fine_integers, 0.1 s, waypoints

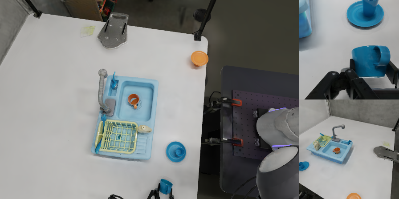R 423 316 55, -11 -71 -69, -98 21 -6, 52. Camera 513 174 829, 5 -31 -95, -99 -15 0
42347,31608,5457,15176,-19350,7158,5217

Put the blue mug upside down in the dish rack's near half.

42933,28776,9658,17169,-21731,5595,1237
